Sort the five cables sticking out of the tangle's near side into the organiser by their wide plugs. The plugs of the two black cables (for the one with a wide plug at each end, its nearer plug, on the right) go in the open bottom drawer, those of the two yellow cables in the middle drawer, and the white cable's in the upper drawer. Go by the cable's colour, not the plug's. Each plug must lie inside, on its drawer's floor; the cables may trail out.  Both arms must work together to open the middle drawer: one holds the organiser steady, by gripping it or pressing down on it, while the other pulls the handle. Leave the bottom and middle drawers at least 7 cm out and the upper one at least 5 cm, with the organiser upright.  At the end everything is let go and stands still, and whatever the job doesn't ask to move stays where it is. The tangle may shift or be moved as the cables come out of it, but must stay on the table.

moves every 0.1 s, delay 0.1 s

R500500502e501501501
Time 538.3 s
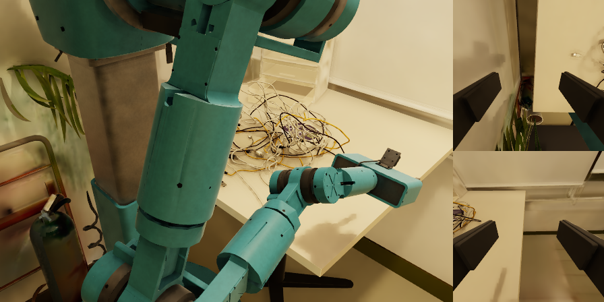C533 R593620415567538563569500427072e490600313 L456617578497600498570501429072e415591545

R501495507504500502500e506503502 L502501498
R501493515507500505500e510505505 L502501498
R501491522509500506500e514508509
R499488529512500508500e518509511
R497486535513499511500e523511514
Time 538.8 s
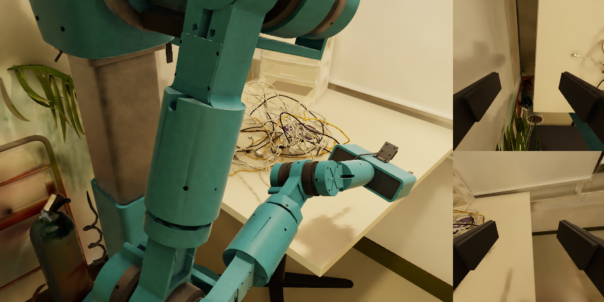C533 R592618422564537567568514428072e493602316 L456617578497600498570501429072e415591545

R496483541514498512500e527512517
R493480546516497514500e529512519
R490478549516496516500e533511522
R487475551516496518500e536510524
R482473553515495519500e538509526
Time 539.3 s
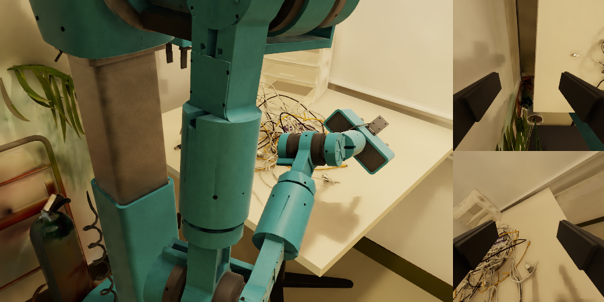C533 R586611447549534580560553440072e508608326 L456617578497600498570501429072e415591545

R477472553514493520500e541507528
R474471552512492521500e543504530
R470471550510492522500e545501532
R466472547508491522500e546497532
R463475542504490521500e547494533
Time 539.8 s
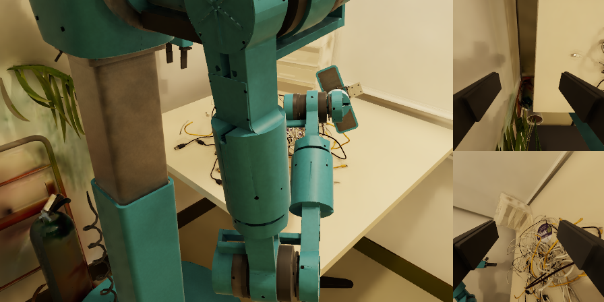C533 R569597475523531592535586462072e530610343 L456617578497600498570501429072e415591545

R461478536501490521500e547490534
R460481530498491521500e547486533
R461485524495492519500e546482533
R463489518492492517500e545478532
R466494511489493516500e544475531
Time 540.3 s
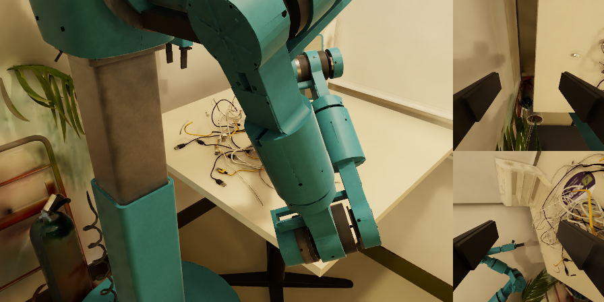C533 R546590492492540591502592460072e554604361 L456617578497600498570501429072e415591545

R470498505487496514500e541472529
R475503500485498512500e539470527
R482506496484499510500e536468525
R489508492484501508500e534466522
R494509488483504506500e531465519
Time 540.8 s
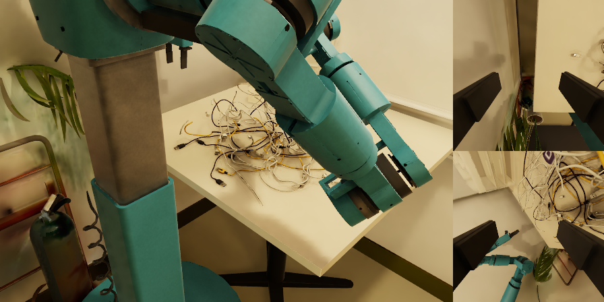C533 R530592492475560576482574435072e574588377 L456617578497600498570501429072e415591545

R499511485483505504500e528465519
R504510484484506503500e525465515
R509509482484508501500e522466514
R512507482485508500500e519468512
R514506483487508500500e517470509
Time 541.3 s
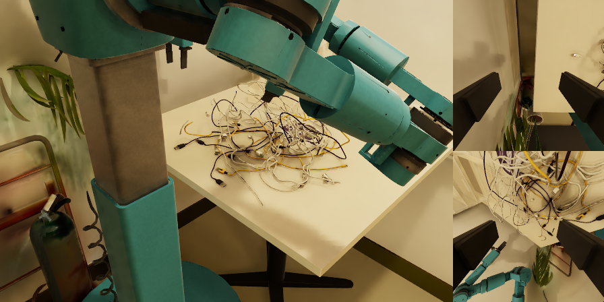C533 R530600482478581554469547417072e587571386 L456617578497600498570501429072e415591545

R514505484489509499500e515473507
R515503486491508498500e512476506
R513501488492507499500e510479504
R511501490494506499500e508483503
R509500493496504499500e506488501
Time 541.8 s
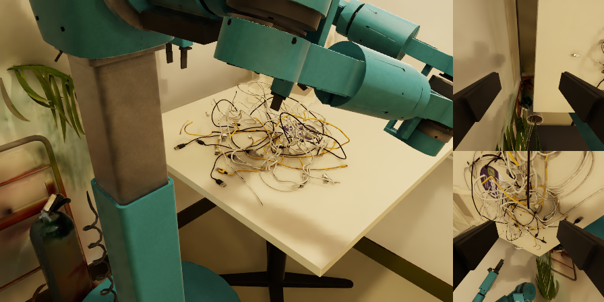C533 R537603474486591540457531415072e594558390 L456617578497600498570501429072e415591545

R506499496498503499500e503493500
R503498499e502497500
hold
hold
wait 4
R500506502500500500482
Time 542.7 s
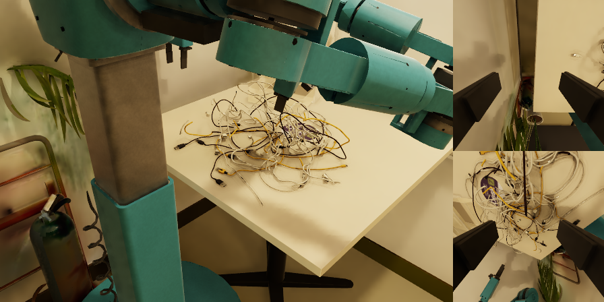C533 R539603472489592538455529416072e594556391 L456617578497600498570501429072e415591545

R500511504500500500482
R501512505500501500493e486525500
R500510504e483530500
R497511504500500501483
R499512505500500501483
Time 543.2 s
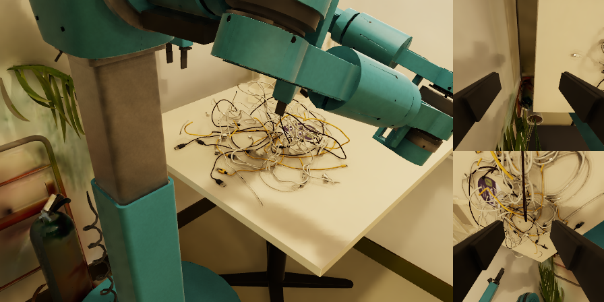C533 R539608474489592538454529416050e590564390 L456617578497600498570501429072e415591545

R500512505500501501494e485521500
R500512505e482524501
R496512505499500501495
R497512505
R498512505e489514500
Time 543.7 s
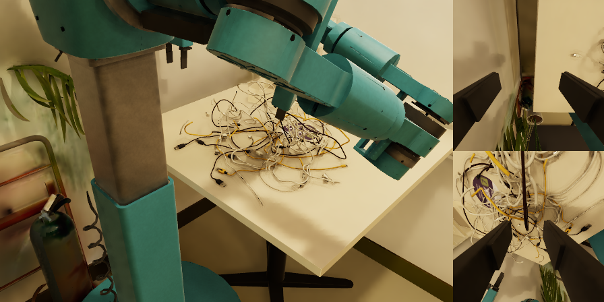C533 R539614477489592537453528416037e584572390 L456617578497600498570501429072e415591545

R499513505e487515499
R497513505
R498513505
R499509503
R499503501
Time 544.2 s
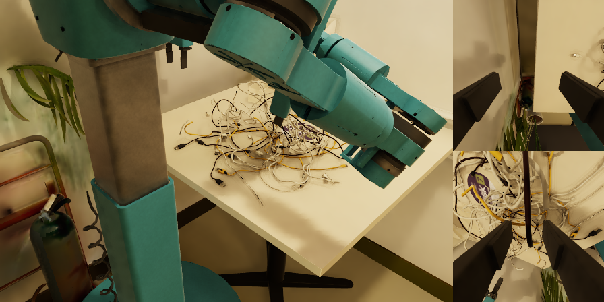C533 R538621480489592537453528416036e580576390 L456617578497600498570501429072e415591545

hold
R500500500501500500464
R500501500500500500464
R500501499500500500478
R500499500501500499493
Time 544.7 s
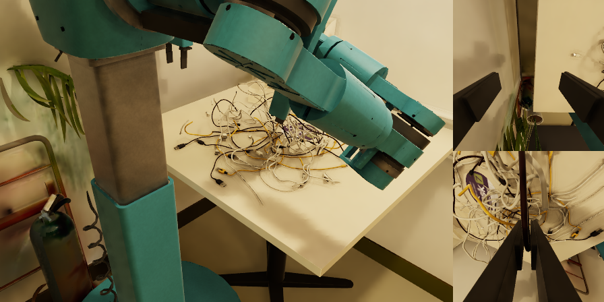C533 R538621481489592538453529416004e580577390 L456617578497600498570501429072e415591545

hold
hold
hold
R500494500
R500488500
R500487500
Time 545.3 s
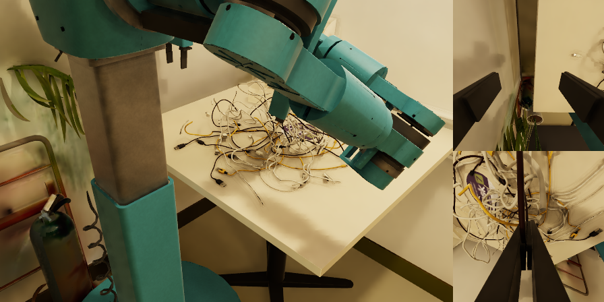C533 R538620480490592538453529416001e580577390 L456617578497600498570501429072e415591545

R500486501e496501506
R500486501e495502506
R499486501
R500486501
R500486501
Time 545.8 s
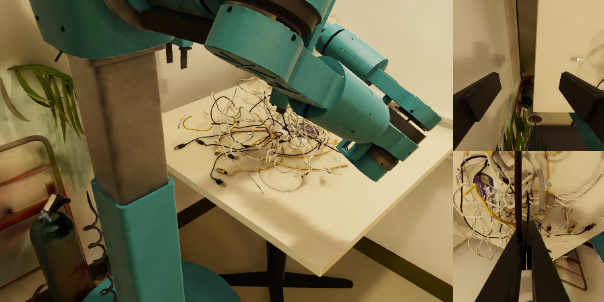C533 R538613480490592537453528416001e580575393 L456617578497600498570501429072e415591545

R500486501e495501507
R500485501e493503507
R498485501
R499486501
R500486501
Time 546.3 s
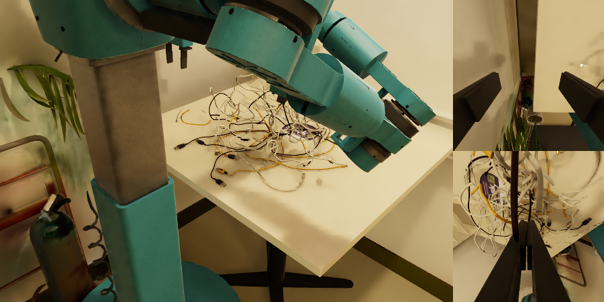C533 R538606480489592537453528416001e578574397 L456617578497600498570501429072e415591545

R500485501e494501508
R500485501e491503509
R498486501
R499492501
R500497501
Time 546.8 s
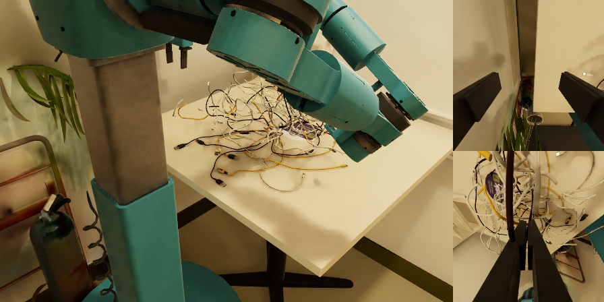C533 R538599480489592537453528416002e577573400 L456617578497600498570501429072e415591545

hold
hold
R508501496500501500498e505500494
R526503485500505501498e516499478
R548504471500510501498e528498458
R563504458499513500498e535495442
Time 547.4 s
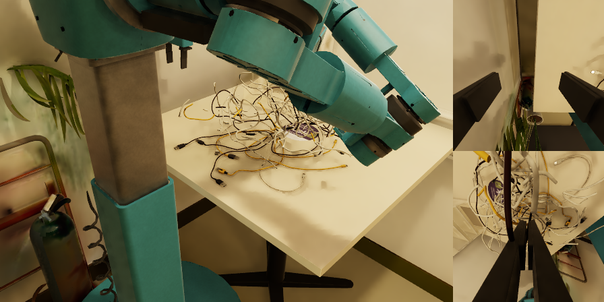C533 R545599476490592538449528419002e582572393 L456617578497600498570501429072e415591545

R568503448499515500498e535491431
R565499443500516499498e530488426
R556497444500514499499e522486430
R542496454500510499499e514486444
R525497471500507499499e507491466
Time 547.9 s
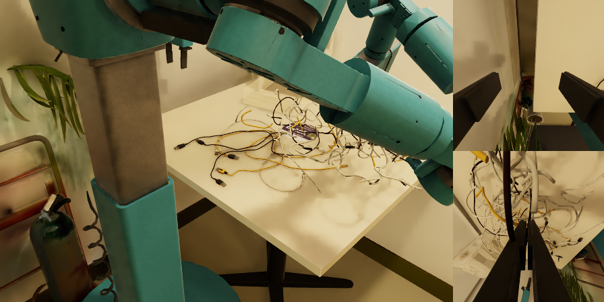C533 R578598449501592539430528435002e597567361 L456617578497600498570501429072e415591545

R510499489500503499499e502496488
R502500498
hold
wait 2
R503500508499504500499e499502510
R509502527499513500499e495506533
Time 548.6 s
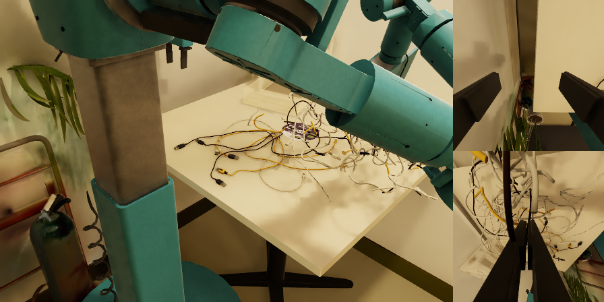C533 R582598444503592538426528439001e598566355 L456617578497600498570501429072e415591545

R512501547500521500499e488510555
R508500555501524500499e482510566
R501498549501522500499e479507561
R497498532500514500499e484503541
R496499513500505500499e494500516
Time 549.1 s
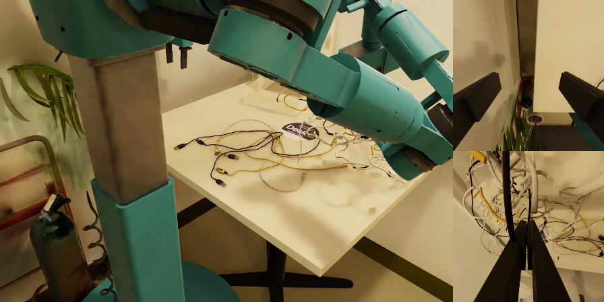C533 R586599467518592534409529471001e591569380 L456617578497600498570501429072e415591545

R498500502
R500500500
hold
hold
R500506500
R500512500
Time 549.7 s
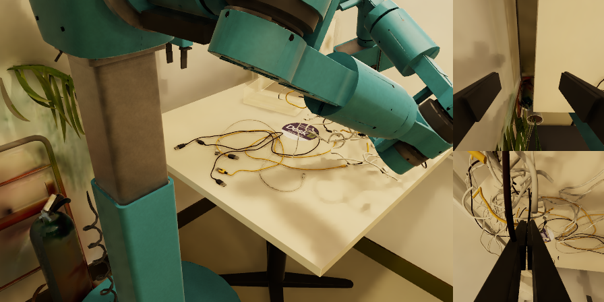C533 R586598469519592534408529474001e590570384 L456617578497600498570501429072e415591545

R500513500
R500514499
R500514499e490514496
R500514500e489515497
R498509501
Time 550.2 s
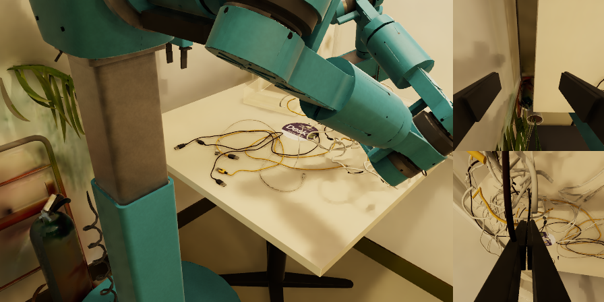C533 R586606469520592533408529474001e587574381 L456617578497600498570501429072e415591545

R500509500
R500512500
R499514499
R500514499
R500514499
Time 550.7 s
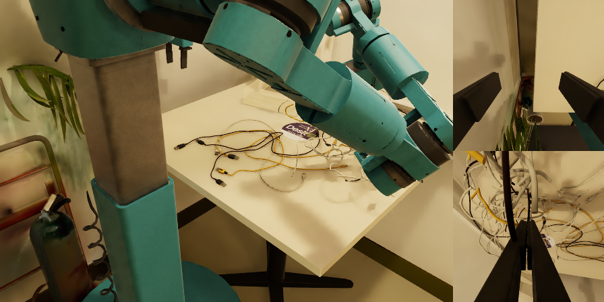C533 R586611469520592534408529474001e585577379 L456617578497600498570501429072e415591545

R500514499
R500508500
R500509499
R499513500
R499513499
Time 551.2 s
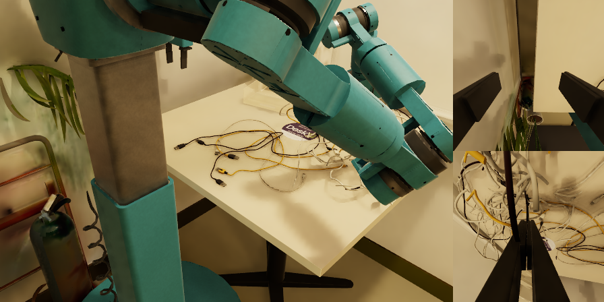C533 R586617470520592535408530474001e584580377 L456617578497600498570501429072e415591545

R500510499
R500508499
R500504500500500500536
R500501500500500500536
R500500500500500500524
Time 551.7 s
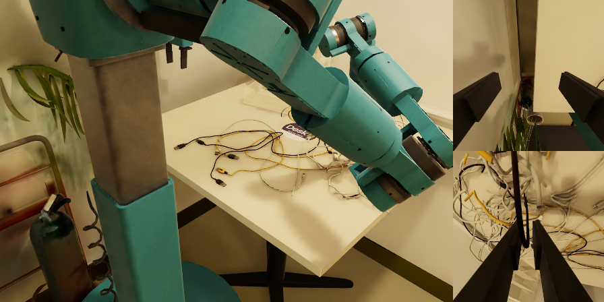C533 R586621469520592534408530474019e583581376 L456617578497600498570501429072e415591545

R499500500500500500508
R500501499
R500500500
hold
R499495498
R498489496
R497487496
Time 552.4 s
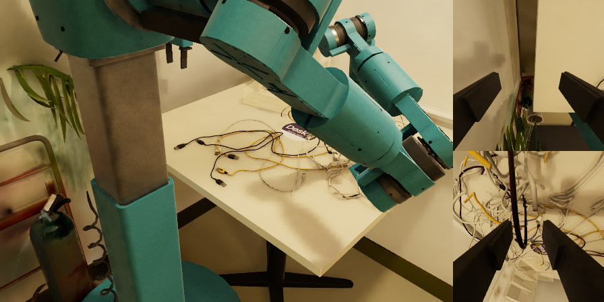C533 R585620468520592534408529474035e583581376 L456617578497600498570501429072e415591545

R497487496
R498488495
R498487496
R497487496
R499493498
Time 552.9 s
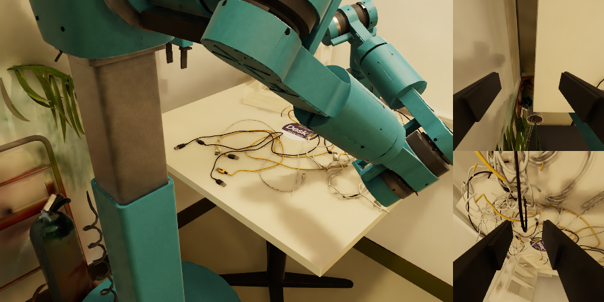C533 R584614466520592534408529474035e584580376 L456617578497600498570501429072e415591545

R500492499500500500517
R499488498500500500517
R499486499500500500506e499499506
R499486499e498500507
R498488499
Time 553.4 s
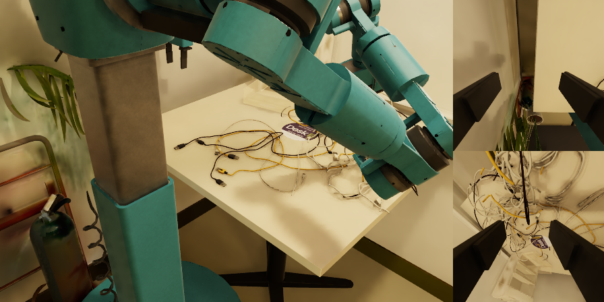C533 R584608464520592533408529474052e585578378 L456617578497600498570501429072e415591545

R499488499501500500519
R499487499501500500519
R499486499500500500507
R499486499
R499489500
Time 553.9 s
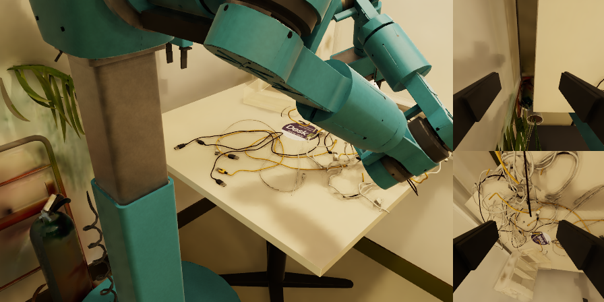C533 R583601463520592533408529474071e586576381 L456617578497600498570501429072e415591545

R500495500e496503504
Re495505503
hold
hold
hold
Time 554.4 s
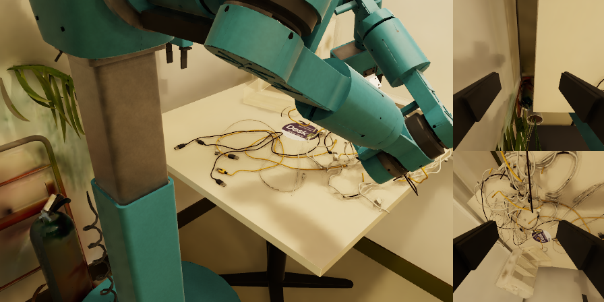C533 R583598464520592534408529474071e585576383 L456617578497600498570501429072e415591545

R502499503e500499501
R508498513502500499500e500498505
R516495527504500497500e499496509
R524493537505501496500e499493515
R532490545507502494500e499491518
R539488551507501491500e498489521
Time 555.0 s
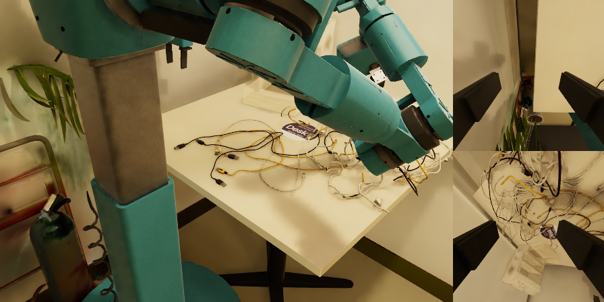C533 R592596477524588540409535477071e584574388 L456617578497600498570501429072e415591545

R546485553506500489500e497486525
R551482553506500487500e496485526
R554479551506500484500e495483526
R555476546504499482500e495482526
R554474541501498481500e493481527
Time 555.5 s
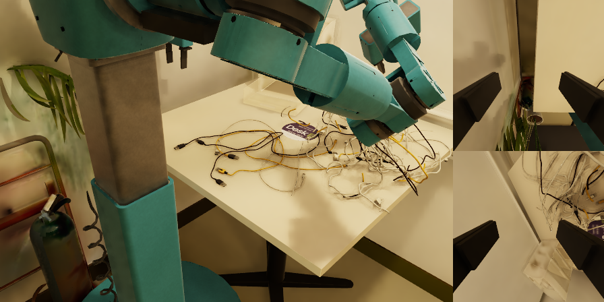C533 R619587506545574550422560482071e582566401 L456617578497600498570501429072e415591545

R551473537500497480500e492481526
R546472532499496480500e493481523
R541473526497496480500e493482521
R535475521496497482500e492483520
R527478517495497485500e493485517
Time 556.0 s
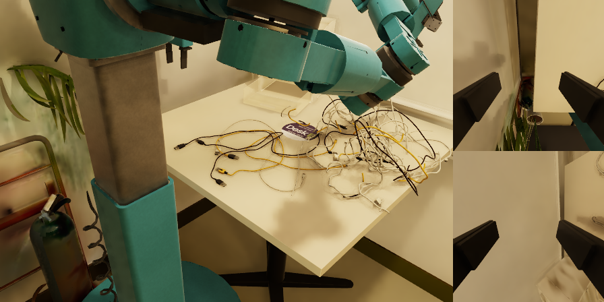C533 R646572524566553553452584476071e579556413 L456617578497600498570501429072e415591545

R520481513496497487500e494488513
R514487509497498491500e496492508
R508494505498498495500e498495505
R502497502e499499501
hold
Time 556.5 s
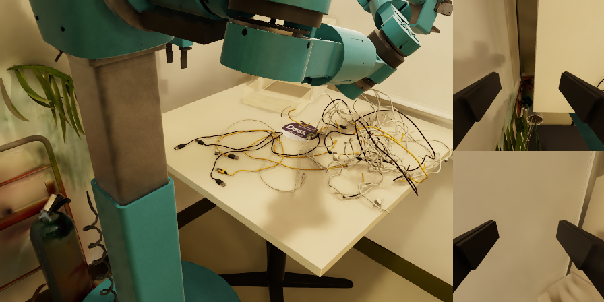C533 R654565530572543554470590469071e576551419 L456617578497600498570501429072e415591545

hold
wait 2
L500500500500501500500e500500500
L503501498500505500500e500500500
L506501496500509499500e500500501
L509501494500513499500e500500501
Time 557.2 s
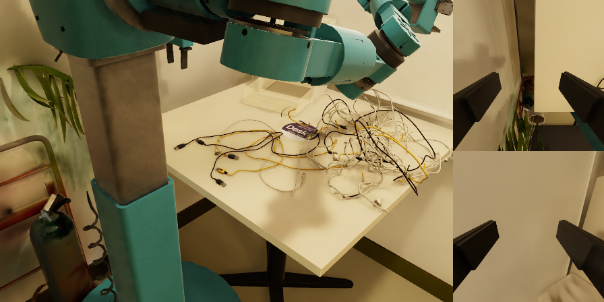C533 R654564530572543554470590470071e576551419 L457617578498600498566500425072e415591545

L512502492500518499500e501499501
L514503489500522499500e501499502
L515503486500524499500e501499502
L516504484500527499500e501499502
L517505481499531499500e501499502
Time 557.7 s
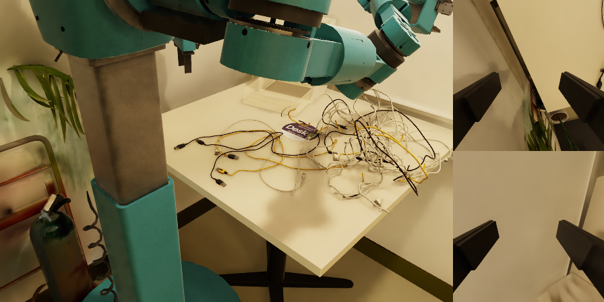C533 R654564530572543554470590470071e576551419 L465619572499600499531499405072e415590546

L517506478499533499500e502499502
L516507475499534499500e501499502
L515509472498536499500e501499502
L513510470498537499500e502499501
L511510467497538500500e502499501
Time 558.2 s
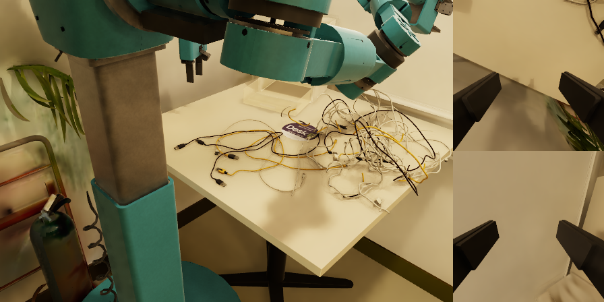C533 R654564530572543554470590470071e576551419 L475623558500600496464496407072e416590547

L509511465497539500500e503498502
L507511464496538499500e501499501
L503512463495538499500e501500501
L500513462495538499500e501500500
L496513462495537500500e502500500
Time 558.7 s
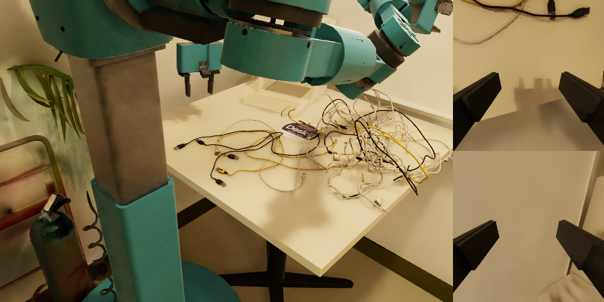C533 R654564530572543554470590470071e576551419 L479629538495599489410491458072e417589547

L494512463494536500500e502499500
L492512464493534500500e502500500
L489512465493532500500e501500500
L487511467493531500500e501500500
L486510470493528500500e501500500
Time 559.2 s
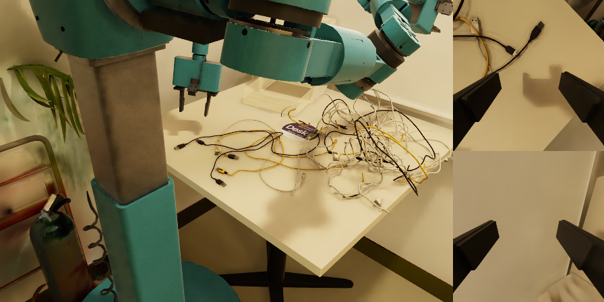C533 R654564530572543554470590470071e576551419 L475636518486597483404491526072e418589547

L486509473493525500500e500500500
L486508476494523500500e500500500
L487507479495520500500e500500500
L488505483495516500500e500501500
L490504487496512500500e499501500
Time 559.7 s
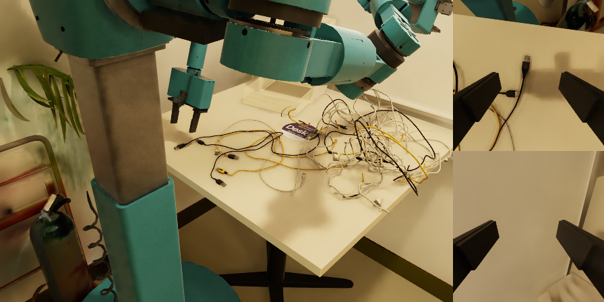C533 R654564530572543554470590470071e576551419 L468640504477595479425496566072e419589547

L493503491497509500500e500500500
L496502495498505500500e500500500
L498501499e499500500
hold
hold
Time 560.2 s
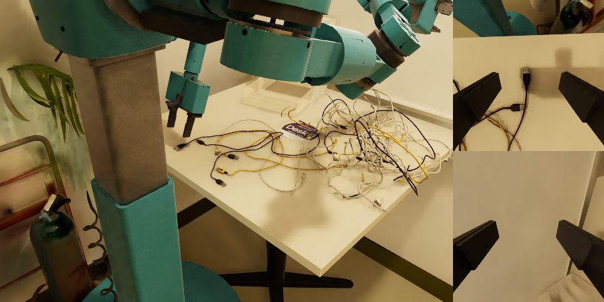C533 R654564530572543554470590470071e576551419 L465642501475594478433499574072e419590546

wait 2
L501505498500501500478
L501510496500502500478
L500512497500502500471e496516480
L500513498500502500479e494519474
L501510495499501500491
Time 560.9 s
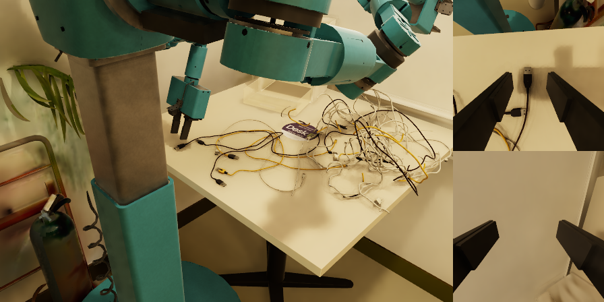C533 R654564530572543554470590470071e576551419 L465646500474594479435499576038e418593542

L500510498
L500513500e494513481
L500514499e494516475
L499509496
L499505499
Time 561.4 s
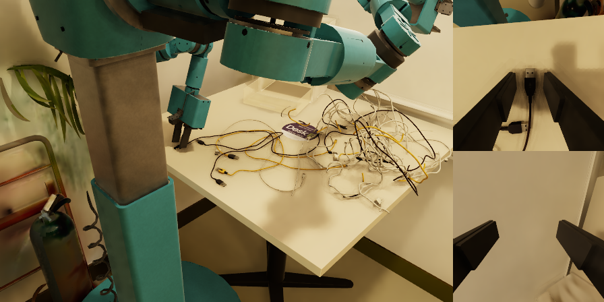C533 R654564530572543554470590470071e576551419 L465652499474594479436499577033e415599533

L500505500e497509482
L500503500500500500467e498509482
L500501497499499500467
L500500500500500500480
L500500500500500500486
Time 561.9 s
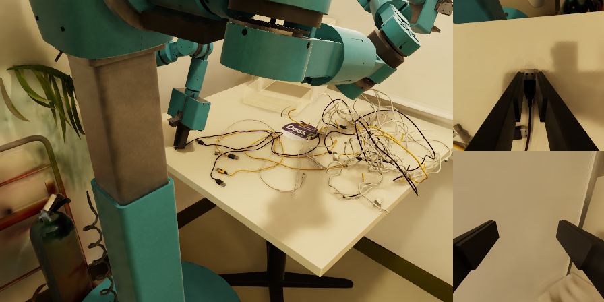C533 R654564530572543554470590470071e576551419 L465654499474594479436500577014e414602528

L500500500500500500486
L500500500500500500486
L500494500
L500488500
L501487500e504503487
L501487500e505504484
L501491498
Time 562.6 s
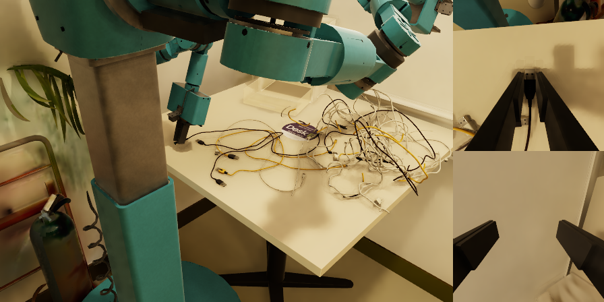C533 R654564530572543554470590470071e576551419 L465649499474594479436499577014e416602526

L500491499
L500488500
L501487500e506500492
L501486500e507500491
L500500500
